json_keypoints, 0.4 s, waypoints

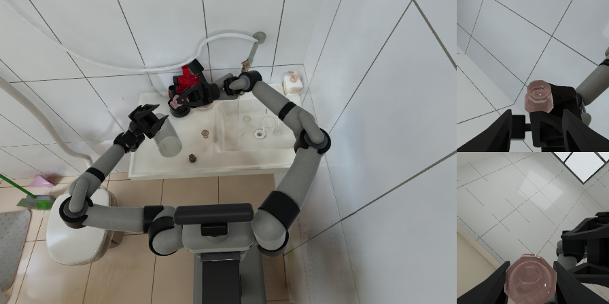R 359 109 430, -50 82 28, 46 52 -72, 33. L 342 168 401, -3 -78 62, -46 -54 -70, 39. Camera -142 -41 1028, 47 1 -88, -3 -100 -2
{"right": {"points": [418.4, 10.6, 396.3, 346.5, 95.3, 449.0, 371.2, 123.2, 410.7]}, "left": {"points": [345.4, 261.8, 326.4, 328.1, 152.1, 380.6, 355.1, 184.0, 421.9]}}

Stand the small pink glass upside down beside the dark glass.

{"right": {"points": [420.1, 13.2, 398.9, 356.0, 105.9, 441.3, 365.1, 116.6, 427.1]}, "left": {"points": [341.1, 220.4, 355.5, 330.5, 111.2, 412.4, 360.4, 144.9, 451.5]}}
